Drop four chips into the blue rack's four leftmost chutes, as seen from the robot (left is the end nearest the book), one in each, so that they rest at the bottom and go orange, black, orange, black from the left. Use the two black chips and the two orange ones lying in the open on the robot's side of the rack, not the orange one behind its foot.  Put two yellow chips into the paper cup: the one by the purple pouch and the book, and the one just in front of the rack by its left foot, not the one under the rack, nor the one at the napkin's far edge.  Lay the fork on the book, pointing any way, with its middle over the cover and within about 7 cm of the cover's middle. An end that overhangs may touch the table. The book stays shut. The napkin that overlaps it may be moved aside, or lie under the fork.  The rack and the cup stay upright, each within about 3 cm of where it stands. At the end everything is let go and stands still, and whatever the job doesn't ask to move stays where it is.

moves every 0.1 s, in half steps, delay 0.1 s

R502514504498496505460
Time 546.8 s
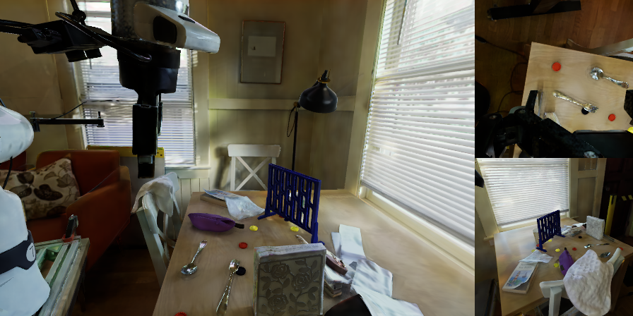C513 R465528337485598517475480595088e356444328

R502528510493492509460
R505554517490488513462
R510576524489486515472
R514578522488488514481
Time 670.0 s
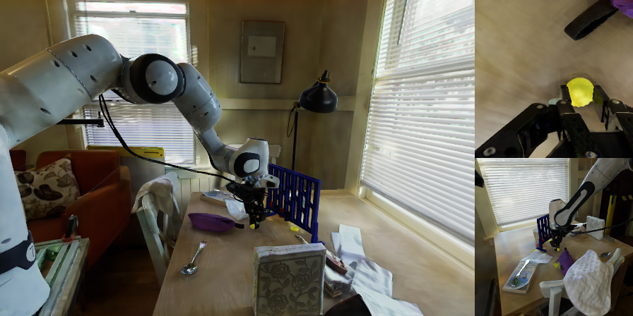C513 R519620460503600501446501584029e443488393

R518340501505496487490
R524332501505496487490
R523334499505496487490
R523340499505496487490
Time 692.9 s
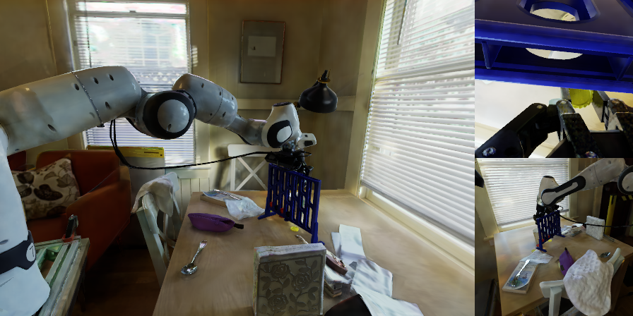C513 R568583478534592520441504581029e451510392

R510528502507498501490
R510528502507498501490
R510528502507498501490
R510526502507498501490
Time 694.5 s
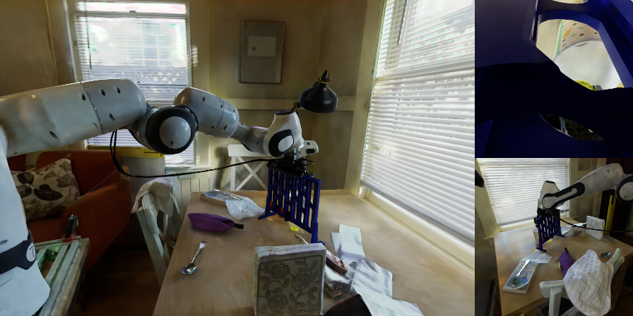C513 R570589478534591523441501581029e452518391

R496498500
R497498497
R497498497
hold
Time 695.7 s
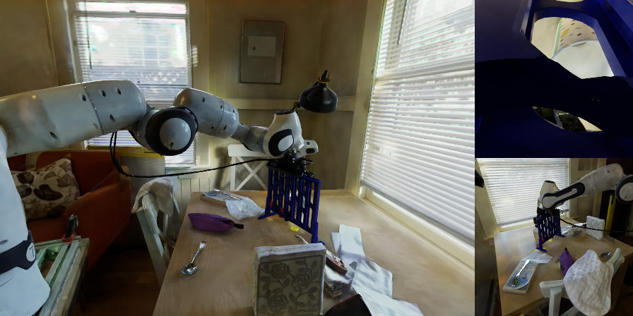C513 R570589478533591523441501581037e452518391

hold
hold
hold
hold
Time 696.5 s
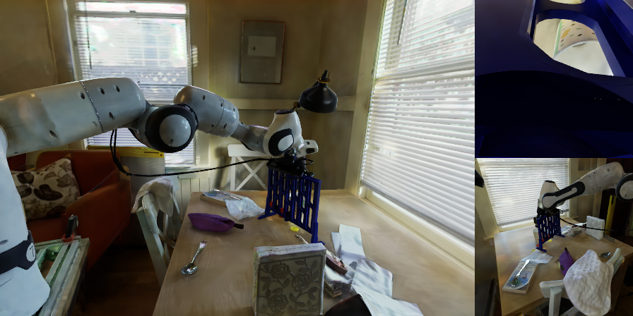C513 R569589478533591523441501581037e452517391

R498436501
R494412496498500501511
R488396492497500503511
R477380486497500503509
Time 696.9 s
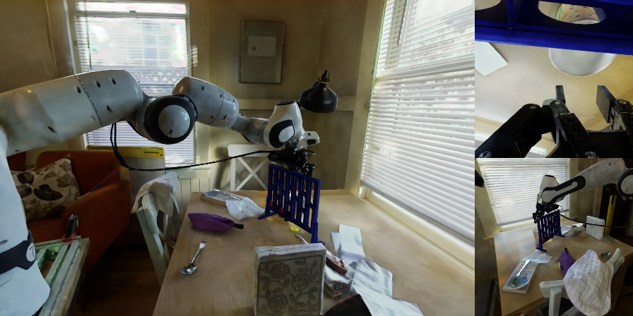C513 R571578479535590525441501581043e452510391

R468372481496500506500
R444380465496500506500
R423394450494500507500
R405426438494500507500
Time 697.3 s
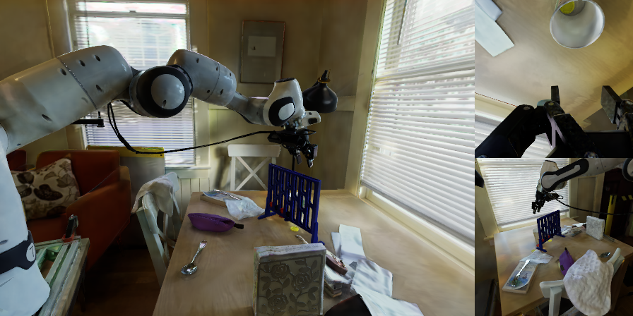C513 R569559477536590526441500581048e449494389

R395454431494500507500
R393486425494500507500
R414514439494500507500
R428516448495500504540
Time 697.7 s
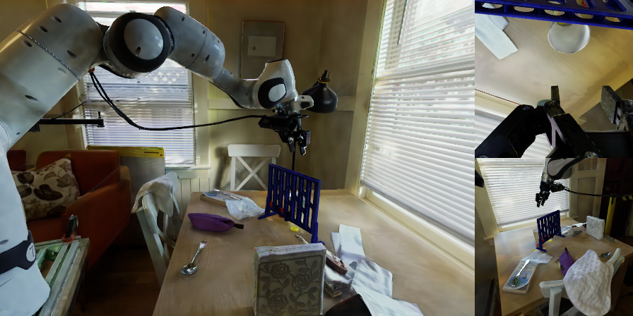C513 R558548470534591525441500581048e441473384

R444504458498500501540
R454494467499500498538
R461488473499500498529
R467484479499500498520
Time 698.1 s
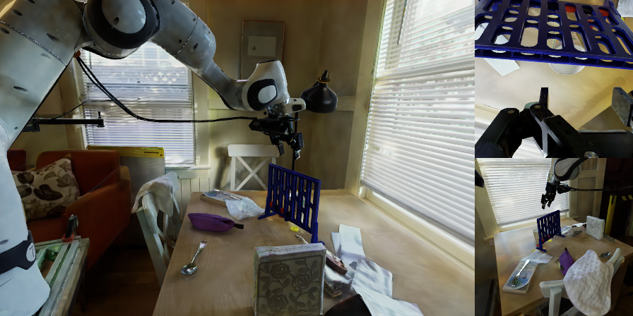C513 R550550463532592524441500581072e435464379

R479486487499500498511
R487486490
R491488495
R494490496
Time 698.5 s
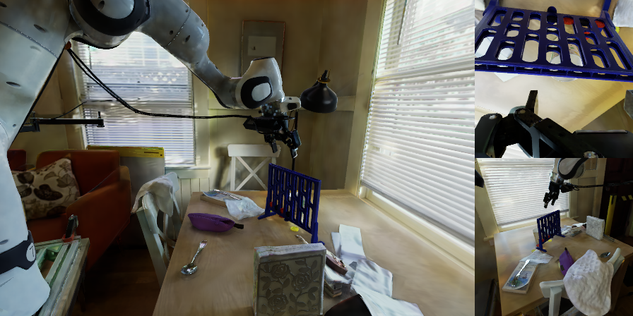C513 R545549460532592523441500580088e432459377

R494488496
R495488498
R500488500
R506488504
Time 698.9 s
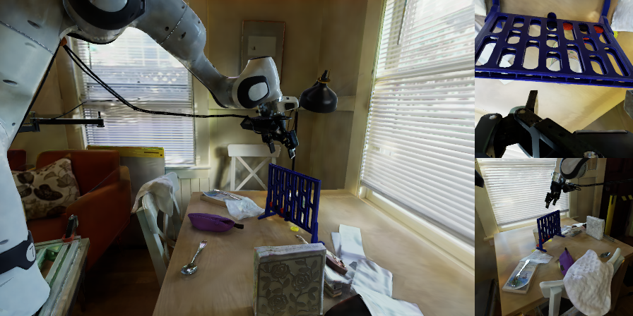C513 R543549458532592523441500581088e430457375

R509488507
R512490508
R513490510
R515490511
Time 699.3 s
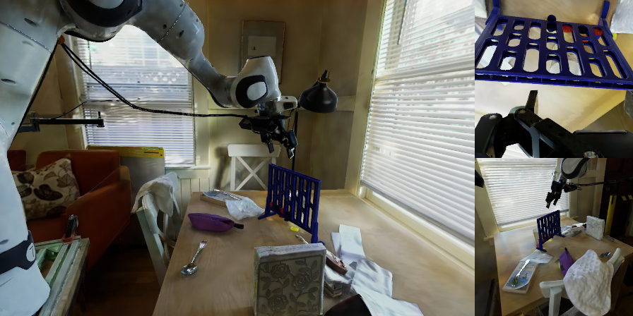C513 R542549458532592523441500581088e430456375

R513492510
R514492507
R513494505
R510498504
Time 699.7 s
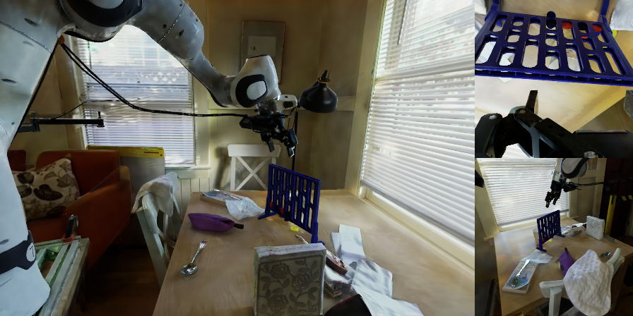C513 R542548458533591524440500580088e429456375

R508504503
R505508502
R504508500
R503506501
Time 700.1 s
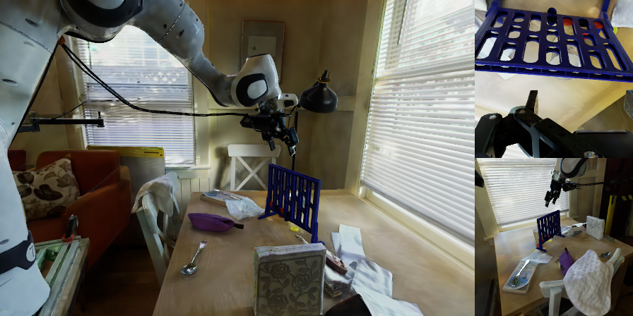C513 R543547459533591524441501580088e430457375

hold
hold
hold
hold
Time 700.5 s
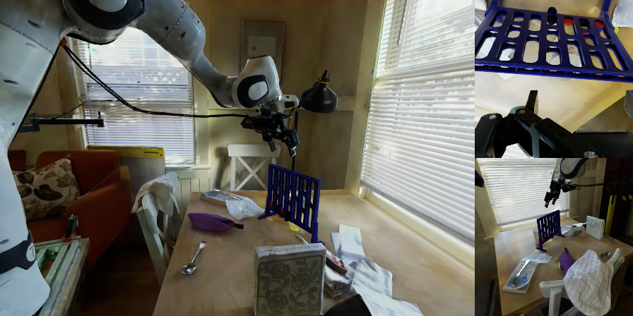C513 R544548459533591524441501580088e430457376

hold
hold
hold
hold
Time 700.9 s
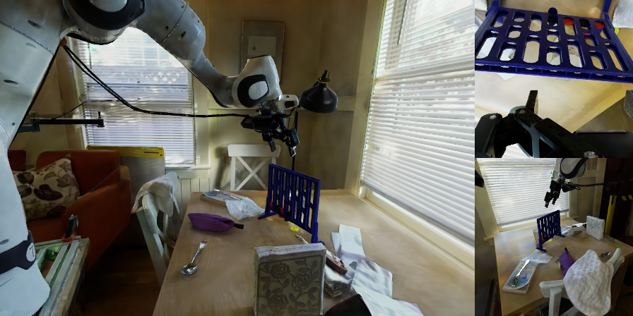C513 R544548459533591523440501580088e430457376

hold
hold
hold
hold
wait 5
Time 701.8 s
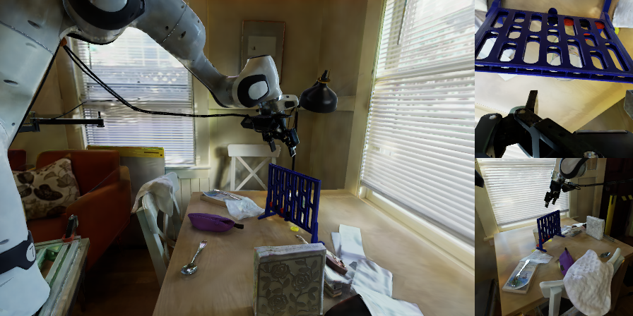C513 R544548459533591523441501581088e430457376

done
